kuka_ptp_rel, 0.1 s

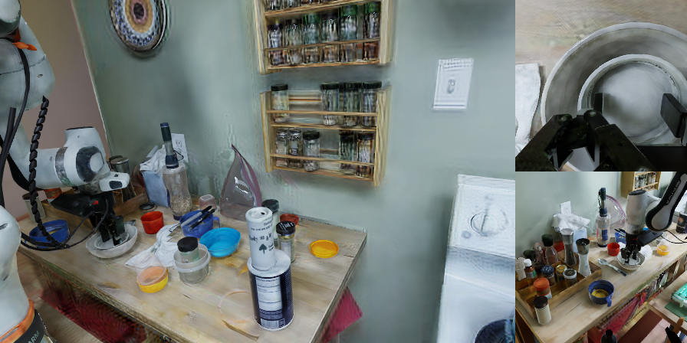R joints 6 5 27 -153 -6 159 37, 337 236 38, -1 0 -100, -2 100 0, 56. Camera -70 -600 526, 77 53 -36, 54 -84 -9

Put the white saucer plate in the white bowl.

PTP_REL {A1 0.07, A2 0.37, A3 -0.22, A4 0.09, A5 -0.63, A6 0.21, A7 0.64}
GRIP(63.7)
